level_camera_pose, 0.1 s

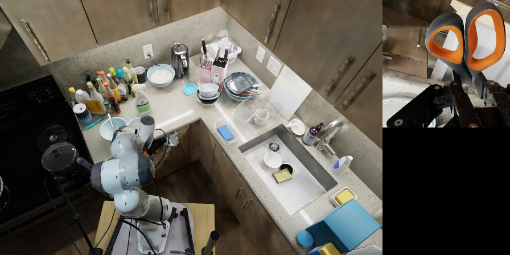R -285 1337 723, -21 98 3, -62 -10 -78, 25. Camera 1604, 1 83 55, 100 -1 0
R429834431479598503438490422025

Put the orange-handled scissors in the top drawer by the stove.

R423834419485599500438490422000
